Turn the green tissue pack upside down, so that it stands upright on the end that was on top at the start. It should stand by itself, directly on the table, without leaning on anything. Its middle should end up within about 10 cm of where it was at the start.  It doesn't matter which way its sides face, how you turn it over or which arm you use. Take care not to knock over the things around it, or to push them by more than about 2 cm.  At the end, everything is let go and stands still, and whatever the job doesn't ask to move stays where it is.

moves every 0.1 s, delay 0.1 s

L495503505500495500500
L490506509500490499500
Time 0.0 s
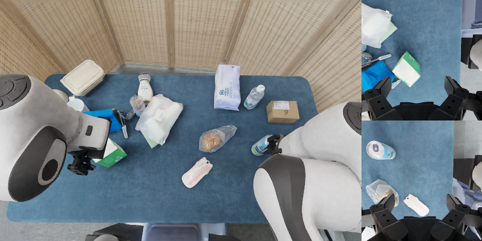C568 R562643267501600496490496401085e549557151 L438642280499600499489499401085e426558163

L481515517500483499500
L475525523499479499500
L476528522498481498500
L478537521497480498500
L480542520496478498500
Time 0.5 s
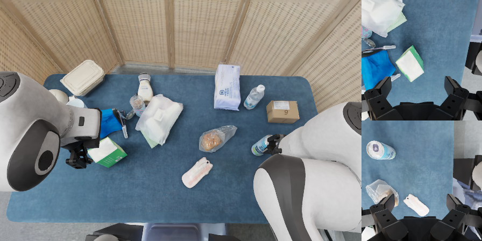C568 R562643267501600496490496401085e549557151 L431646286500600501507501400085e428556168

L485538516497481498500
L487543514497480498500
L489546512498478497500
L492542508498480497500
L494543505498481498500
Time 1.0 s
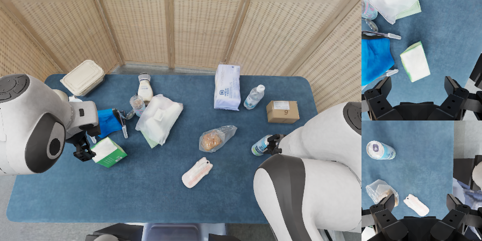C568 R562643267501600496490496401085e549557151 L426658292502600500531499405085e429551180

L496540503498483498500
L497537502499484498500
L498533501499486498500
L499525500499489499500
L500522499499490499500
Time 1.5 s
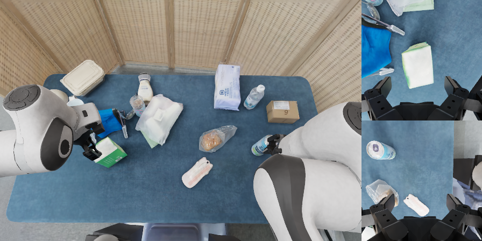C568 R562643267501600496490496401085e549557151 L424670294503600499547498412085e429550190

L501519499499491499500
L501519499499492499500
L501519498499493499500
L501519498499493499500
L501519498499493499500
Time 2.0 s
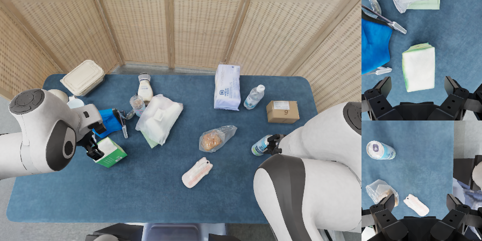C568 R562643267501600496490496401085e549557151 L423674294504600500554497416085e429549193

L501518498499493499500
L501515498499494499500
L501512498499496500500
L501510498499497500500
L501508498499497500500
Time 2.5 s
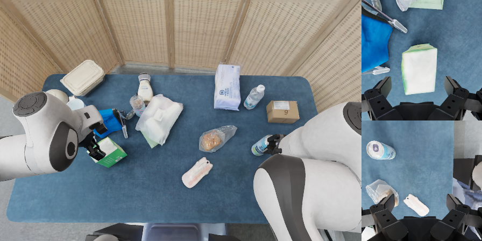C568 R562643267501600496490496401085e549557151 L423677294505600500558497418085e429549196

L501508498
L501508498
L501508498
L501506499
L501503499
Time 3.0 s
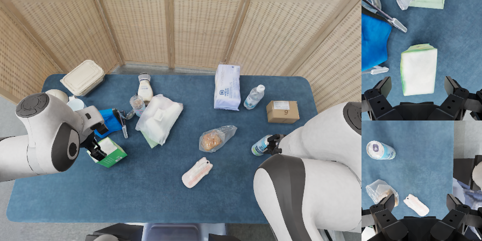C568 R562643267501600496490496401085e549557151 L424679294505600499559496419085e429549197

hold
hold
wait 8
L500510501
L500522501
L500535500
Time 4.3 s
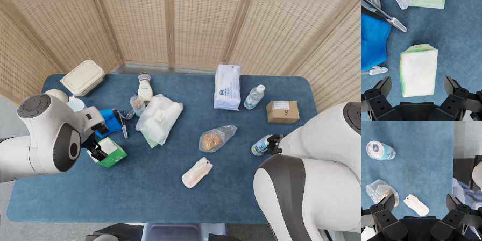C568 R562643267501600496490496401085e549557151 L424680294505600499560497420085e429549199

L501546498
L502547498
L502544499
L502533500
L502524501
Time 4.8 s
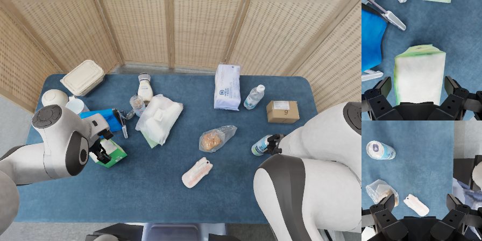C568 R562643267501600496490496401085e549557151 L424692293504600500561497421085e429549208

L502515501
L502508502
L502505502500503499460
L502504502500503499460
L502505502500503499460
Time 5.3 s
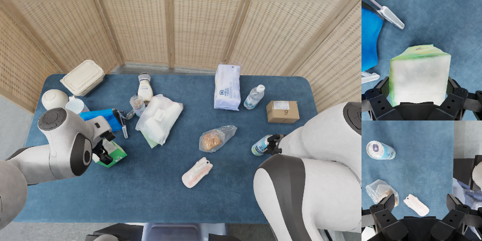C568 R562643267501600496490496401085e549557151 L424696293505600499561497421076e428550213

L501505501499503500460
L501505501499503500460
L501505501499503500460
R496500502500500503500 L501496501499502500460
R492500503499501506500 L501486501499502500460
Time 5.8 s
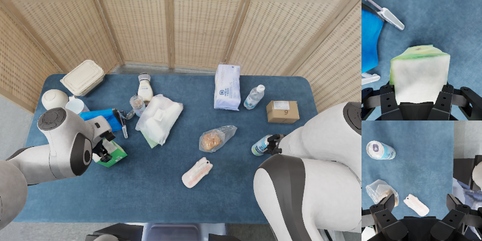C568 R562643267501600496490496401085e550556151 L424696294505600500560497420055e428550213

R479499508498502514500 L502471500
R467499512497503522500 L502457500
R472500511497501518500 L501458499
R467501514496501519500 L501451498
R460501517495501521500 L502448496
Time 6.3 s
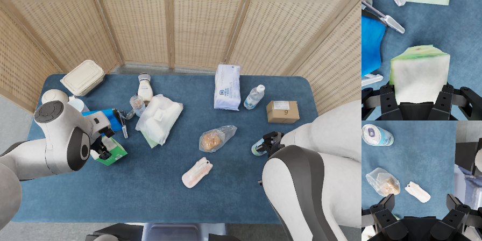C568 R556643269485599497487495401085e552556153 L425690295506600498559495419055e429550209

R463501515496501519500 L502454494
R461500517495500520500 L504451495501500499490
R458500518495501523500 L505449495501500496490
R464500516496500520500 L505456494501499496490
R462500517496501520500 L507454495502501489490
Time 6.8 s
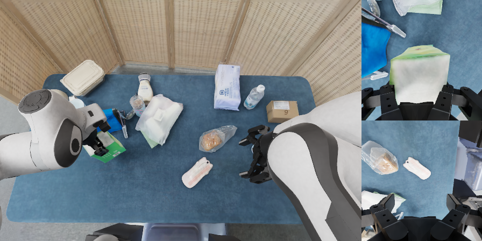C568 R542642274462592496486490402085e556553160 L426677296507600499558495419055e429549198

R458500518496501522500 L510452495503502483490
R464499516496501519500 L508458494503502484490
R462500517496501520500 L510457495504502482490
R459500519496501522500 L514456495504503480490
R465500516497500519500 L514462495503503483490
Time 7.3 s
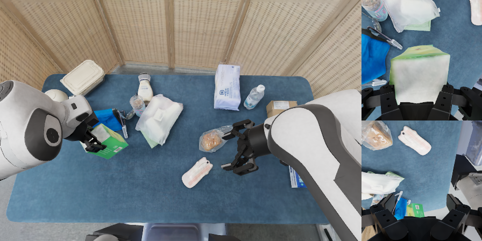C568 R529642279440580495486484402085e558551168 L430665296525597501555487417055e427550190

R463501517497500520500 L516462495504503481490
R459500519497501522500 L519461496504503479490
R465499517497501519500 L517466495504503482490
R463500518497501519500 L518466495504504481490
R460500520497501521500 L521465496504504479490
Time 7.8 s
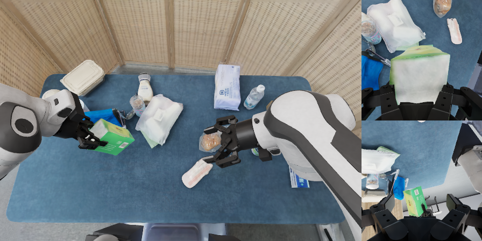C568 R516641284422563495488478403085e559550178 L435656297547588504548478415055e424550187

R465500518497501518500 L519469495503503482490
R463501519497501520500 L519470496504504480490
R460501521497502522500 L521471497504504478490
R466501519498501519500 L518474496503504481490
R466503519498502520500 L518477498503504480490
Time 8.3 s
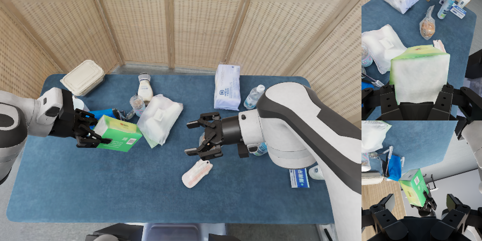C568 R502640289409541496491473404085e557549189 L442649297567574505539472412055e421550187

R466502520498502520500 L518479499503504479490
R472501517498502518500 L516482500503504482490
R474502516498502519500 L515485501503505481490
R477501515498502520500 L515485502503505480490
R481502513499502518500 L513486501502505481490
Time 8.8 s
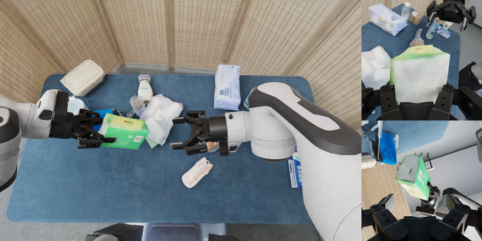C568 R491639294402519498496469405085e554551201 L448645297582557506529468410055e419550190

R485504512499502515500 L513487502502506480490
R488504511500502511500 L512487502503506479490
R491502509500502509500 L510488502503505481490
R493500508500501506500 L509489502503505481490
R495500506501501504500 L509488502503506479490
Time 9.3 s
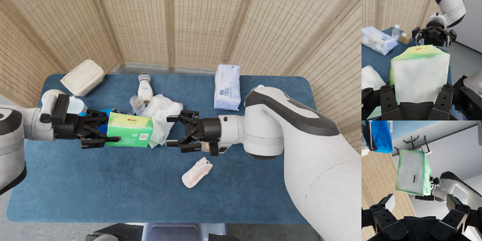C568 R487640296400504500499467406085e552553210 L453643298593536505518466408055e418550200

R495500506 L508487501503505481490
R496500505 L506489502503506479490
R496501505 L506489502504506476490
R496502503 L505489501504506478490
R497503503 L503492501503505483490
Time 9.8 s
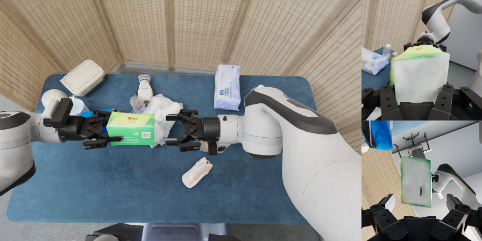C568 R487639297400501501499468405085e551553211 L457641298599511502505467406055e420551214

R498502502 L501492501501504489490
L499488501501503493490
L498485500501503495490
R501498500 L498483498501502496490
R501498499 L499483497501502496490
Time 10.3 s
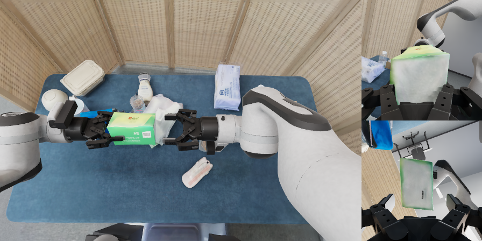C568 R486640298400501501499468405085e551554213 L457643299600502499500468405055e422553225

R501499499 L499487497501502497490
R501499499 L500491497
R501499498 L501495498
R500499498 L501498498
R500499498 L501499498
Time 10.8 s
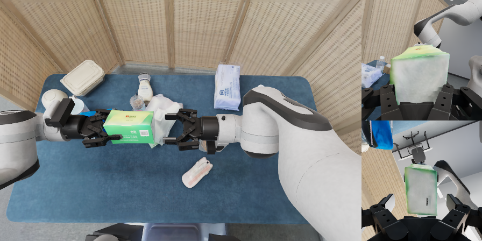C568 R486640298400501501499468405085e551554213 L457640299600499498498469405055e422553225

R500499498 L500499498
R500499498 L500499498
hold
hold
hold
L500499498
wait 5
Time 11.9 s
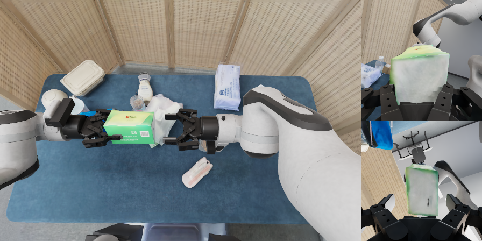C568 R486640298400501501499468405085e551554213 L457639298600499497497469405055e422553224

hold
hold
hold
hold
hold
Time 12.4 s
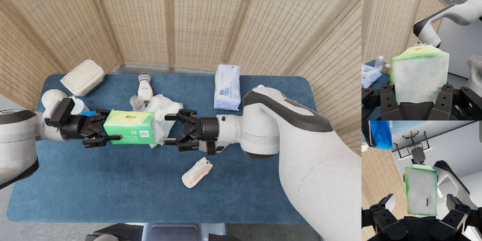C568 R486639297400500501499468405085e551554212 L457639298600499497497469405055e422553224

hold
R490500501
R480499502501500498500
R470499502
R462498503502500498500
R463498504
R468498505
R477499507
